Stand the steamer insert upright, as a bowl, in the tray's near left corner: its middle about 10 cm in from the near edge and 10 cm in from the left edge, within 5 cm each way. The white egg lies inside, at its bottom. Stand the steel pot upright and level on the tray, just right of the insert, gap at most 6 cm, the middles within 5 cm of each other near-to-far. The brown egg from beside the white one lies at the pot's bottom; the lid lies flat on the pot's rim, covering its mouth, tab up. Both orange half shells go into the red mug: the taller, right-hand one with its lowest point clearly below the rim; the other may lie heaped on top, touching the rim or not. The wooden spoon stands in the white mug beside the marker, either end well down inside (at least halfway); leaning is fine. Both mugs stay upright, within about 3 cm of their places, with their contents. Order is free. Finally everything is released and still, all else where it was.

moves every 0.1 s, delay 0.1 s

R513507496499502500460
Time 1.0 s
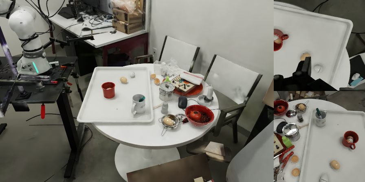C536 R407590567508599512478490597087e284521536

R526514492498504499460
R525513491498504499460
R532518488497506500460
R538520486497507500464
R545522484496508500473
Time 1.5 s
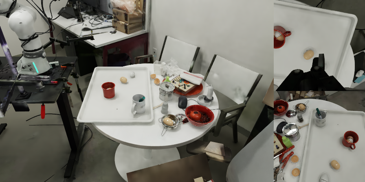C536 R415594565511599510482492598046e289517538

R536517487497506500483
R539516487496507501493
R543515486496508500500
R548516485495509499500
R540513488496507500500
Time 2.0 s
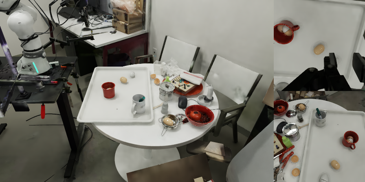C536 R427601560513599507490495599028e301510542

R542515488496508500500
R545516487496508499500
R550518485495509498500
R541515488496508499500
R543517489496508499500
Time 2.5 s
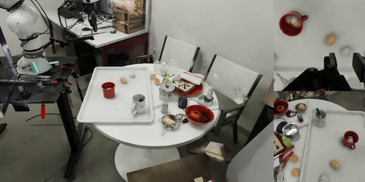C536 R438607556515599503498498600028e314506544

R546517488496509499500
R550519486495510498500
R542516489496508499500
R543517489497508498500
R546518488497509498500
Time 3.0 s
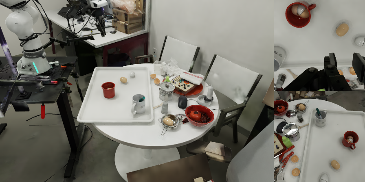C536 R450613552517599497508502600028e329503546

R550519486496510497500
R542516489497508498500
R544518490497508497500
R547518489497509497500
R551520487497510496500
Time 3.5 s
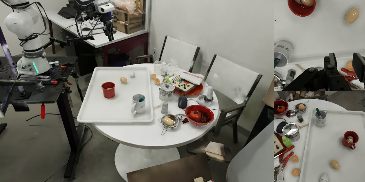C536 R463619548519598491518505598028e344504546

R543517490498508497500
R545518490498509497500
R547519489498510496500
R552520487497510495500
R543517489498508496500
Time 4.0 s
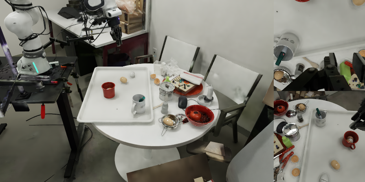C536 R477625543522596485531507595028e359507545

R545519488498508496500
R547520486498509495500
R552521484497510494500
R543518487498508495500
R545519488498508496500
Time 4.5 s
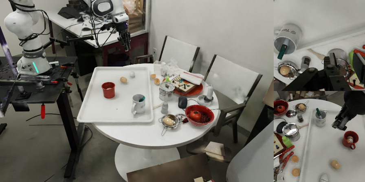C536 R490632539525595481541508591028e372512543

R547519489497509495500
R552520487497509494500
R544517490497507495500
R545519489497507495500
R548520488497508494500
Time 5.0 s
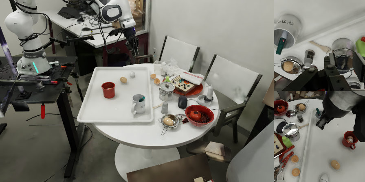C536 R501638535527594477549508587028e382519543

R552521486497509493500
R545518489497507494500
R546520489497507494500
R548520488497507494500
R553521486496508493500
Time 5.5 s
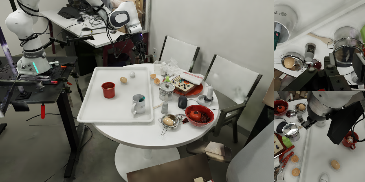C536 R513645531529592473558506582028e393528544

R545518488497506494500
R546520488496506494500
R547521487497506494500
R552522486496507493500
R544518488497506494500
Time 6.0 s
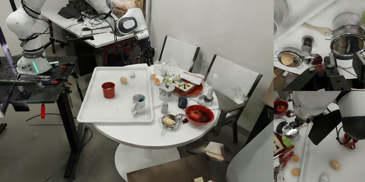C536 R526652527532590469564504577028e402539545

R544521488497506495500
R543522489497506495500
R543522488497507495500
R540521489497506496500
R531514492497505497500
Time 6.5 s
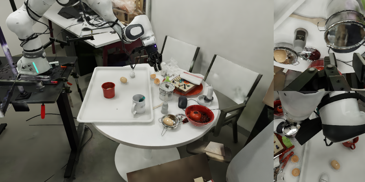C536 R538660523535587465569501572028e409553545

R525513494498504497500
R520512495498504498500
R517512494498504498500
R516511494498503499500
R514510495498503499500
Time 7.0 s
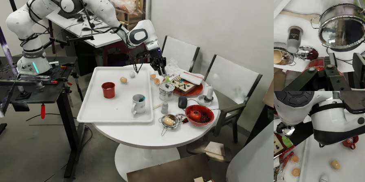C536 R544666521536586463571500570028e413563545

R513509495499503499500
R512508495499503499500
R512508494499503499500
R511506494499503499500
R509504495
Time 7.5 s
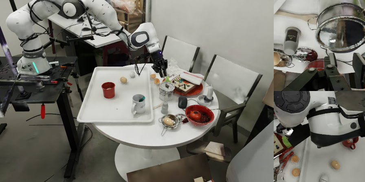C536 R546668520536586463572500569028e414568545

R508502496
R506501496
R505500496
R505500496
R504500497
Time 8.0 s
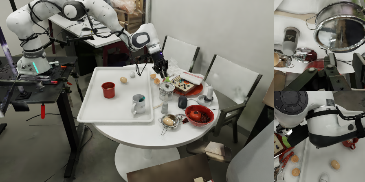C536 R547669520536585462573500569028e414571545

R504500498
R502500499
hold
hold
hold
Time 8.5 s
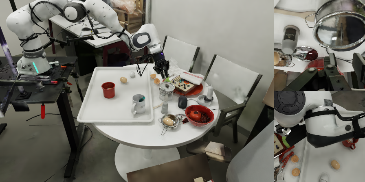C536 R548669519536585461574500568028e415574545

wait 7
R501509501500499500500
R504518501500498500500
R505525499
R508526498
R509523497
R510518496
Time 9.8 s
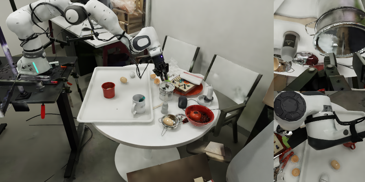C536 R548675519535585461573501568028e415577545

R510514495
R510511494
R509510494
R508509494
R507510494
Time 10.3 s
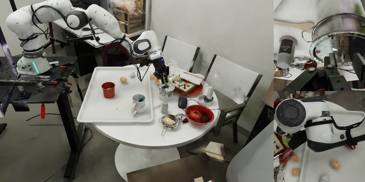C536 R549680519535585461574501568028e416584545

R507510494
R506507494
R506505494
R505502495
R505501495
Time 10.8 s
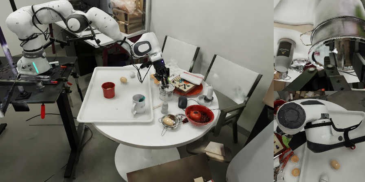C536 R550683519536585461573501568028e416588545

R504501495
R504501495
R503502496
R502502498
R501502501
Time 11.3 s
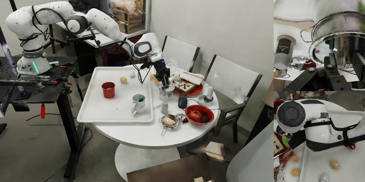C536 R551683517536585461573501569028e415590544

R500501503
R500500503
hold
hold
hold
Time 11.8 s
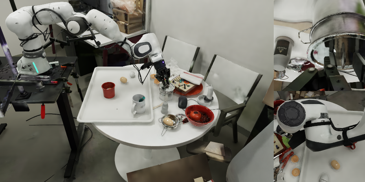C536 R551683518537585462572500569028e415591543

hold
hold
R499500499500500500472
R499500500500500500472
R499500500500500500475
R499500500500500500485
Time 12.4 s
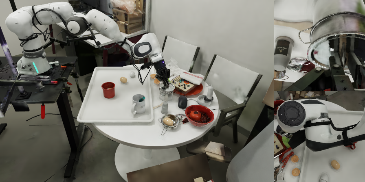C536 R551683517537585462572500569011e415591543

R499500500500500500495
hold
hold
hold
hold
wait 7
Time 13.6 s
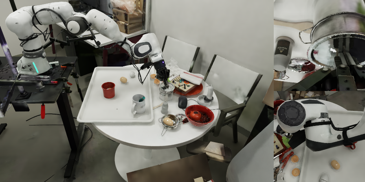C536 R551683517536585462572500569003e415591543

hold
hold
hold
R501490500
R501480500
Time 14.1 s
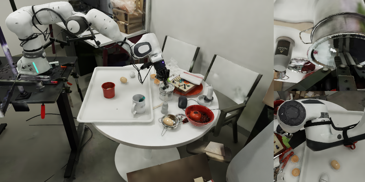C536 R551683517536585462572500569003e415588544

R491470505499501500498
R480462509499503500498
R466467514499506500498
R454474516498508500498
R446481515498509501498
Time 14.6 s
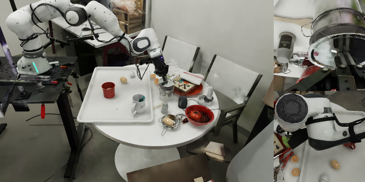C536 R547674521537585461574499568003e415575547

R455487509498508501498
R455491508498508500498
R455493508498508499498
R453496510498509498498
R462495508498508498498
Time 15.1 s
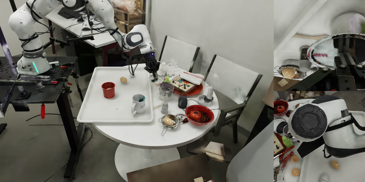C536 R532674527532585458578502562003e411560555

R463497509498508498498
R464499509498508497498
R462502510497509497498
R470500508497507497498
R472504509497507496498
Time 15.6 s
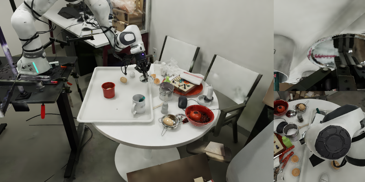C536 R516678532528584454584503555003e407552563

R474509509497507496498
R472514509497508496498
R480510506497506496498
R486516505497506496498
R491523503497506495498
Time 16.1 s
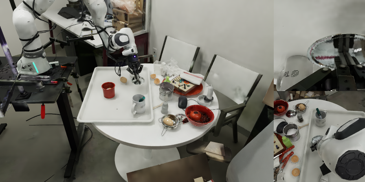C536 R502684537524583450588503548003e404551572

R494530502497506495498
R501524500497504495498
R508524499497503495498
R513521498497502495498
R517520498497502495498
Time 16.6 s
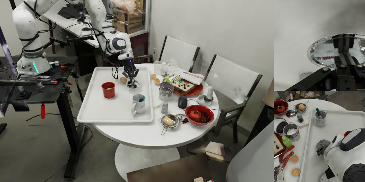C536 R494694539521583448591503542003e404555576

R520516498497502495498
R522514499497501495498
R523513499497500495498
R523512500498500495498
R522510500498500495498
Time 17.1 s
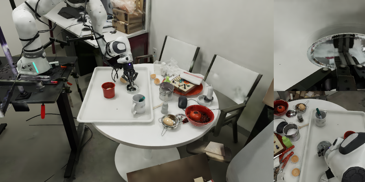C536 R493700538521582447591503541003e405560577

R522509500498500495498
R522509499498500495498
R522509499498500496498
R522509500498501496498
R522507500498501496498
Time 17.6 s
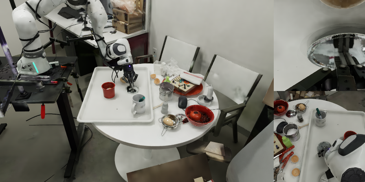C536 R493704538521582447591503541003e406563578

R521504500498500496498
R520503499498500496498
R520501499498500496498
R520501499498500496498
R520501499498500496498
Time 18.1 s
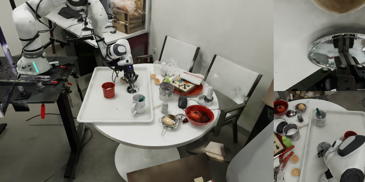C536 R494705538521582447591503541003e406564578

R518501500498500496498
R515501502499500497498
R510500503
R505500502
hold
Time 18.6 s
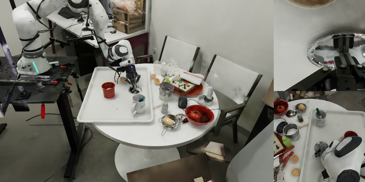C536 R499705538524580446591500541003e407568579

hold
R498499499
R498499499
R498499499
R498499499
R498499499
R498499499
R498499499
R498499499
R498499499
R498499499
R498499500
R498499500
R498499500
R498499500500501500534
R498499500500500500534
R498499500500500500530
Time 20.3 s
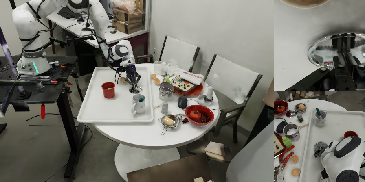C536 R499705538524580445591500541015e407568579

R499499501500500500521
R499499502500500500512
R500499502
R500499502
R500499502
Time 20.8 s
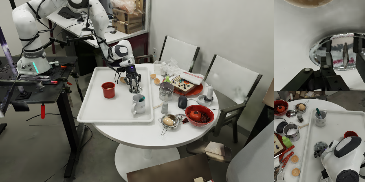C536 R499705538524580445591500540037e407568579

R500499502
R500499502
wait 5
R499489500
R500477500
R505464496502498501500
R510455492504495501500
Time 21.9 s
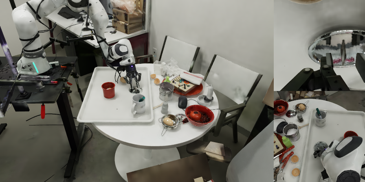C536 R499701539524581446592499540037e406564577

R522450481506491503500
R532448472509488504500
R541452467512486504500
R548456465515484503500
R550464468514484501500
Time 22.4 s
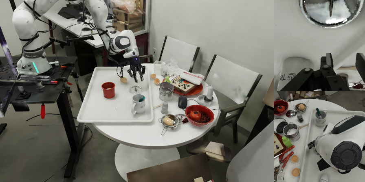C536 R508685532526585454588499548037e406553567

R550471472513484499500
R547478476511485499500
R547484479510486498500
R548486478509487498500
R548488476508488498500
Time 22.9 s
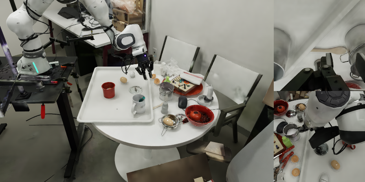C536 R522672522531591472579492561037e407549545

R538496480505491499500
R536503480505493499500
R535510481504494499500
R535511482504494499500
R534511481503494499500
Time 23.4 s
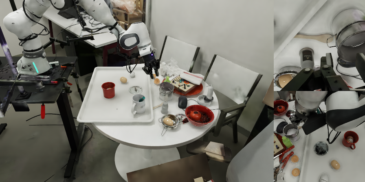C536 R532667516533593482573487567037e408553534

R529511482503495498500
R524514485502497498500
R520516487501498498500
R517518489
R515518491501498499500
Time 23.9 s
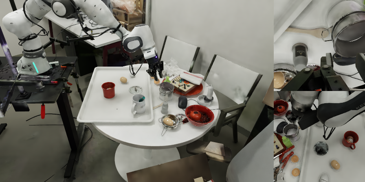C536 R538669513534593486570485569037e410559530

R515518490
R514517489
R513514489
R512512489
R511509490
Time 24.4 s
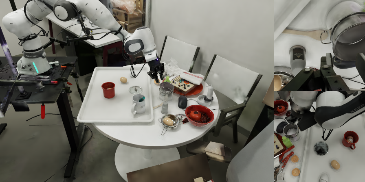C536 R539673513534593486570484570037e411564530

R510508491
R509507491
R509508491
R509506491
R509502493
